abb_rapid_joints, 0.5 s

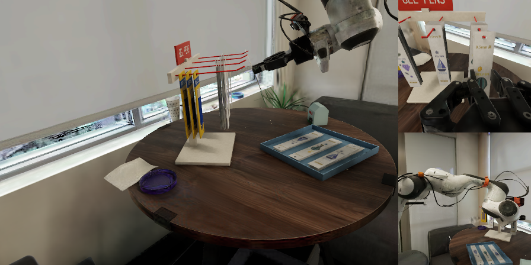R joints -5 18 -14 -97 88 130 74, 782 -107 221, 78 52 -34, 55 -84 0, 32. Camera 302 626 386, 67 -63 -39, -71 -70 -9
MoveAbsJ [-5.5,17.8,-14.3,-97.4,88.3,130.0,74.3], vmax, fine, tool0;
g_MoveTo 32.2;

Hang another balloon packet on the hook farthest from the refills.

MoveAbsJ [-6.4,22.0,-12.2,-96.3,102.5,127.5,63.7], vmax, fine, tool0;
g_MoveTo 0.0;
